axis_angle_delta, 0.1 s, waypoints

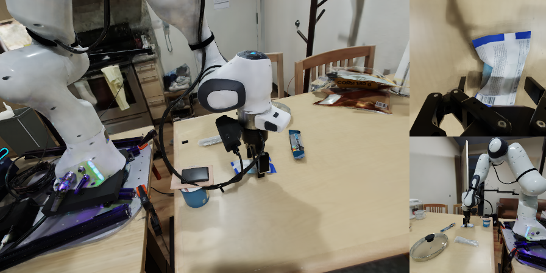R 481 -112 14, -1 2 -100, 3 100 2, 88. Camera 316 -581 475, 5 84 -54, 97 -17 -17

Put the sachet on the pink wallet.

position: 0.5 -0.1 -0.4; rotation: 0.60 -0.80 0.05 0.9; gripper: 8.8
